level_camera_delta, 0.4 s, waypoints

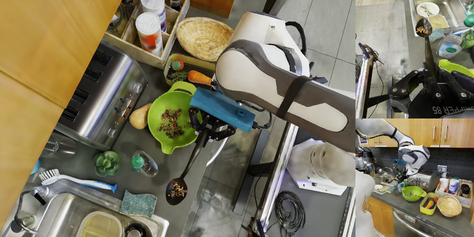R 68 666 91, -29 74 -61, -88 4 48, 18. Camera 871, 0 97 22, 100 0 0

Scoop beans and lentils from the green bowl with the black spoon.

R478487390505513496482
